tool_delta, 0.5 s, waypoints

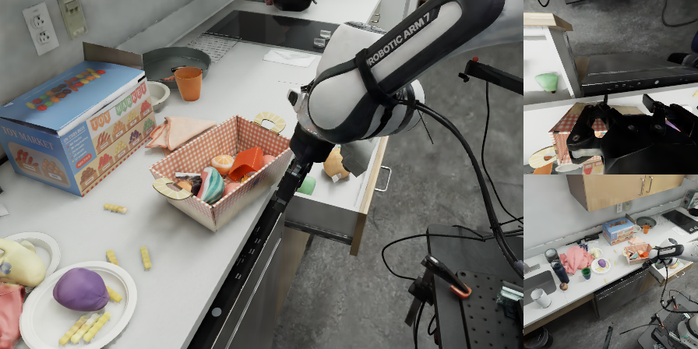R 47 552 578, -31 95 -6, -37 -18 -91, 78. Camera 819, 0 65 76, 100 0 0

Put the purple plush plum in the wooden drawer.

R427682520507504506501
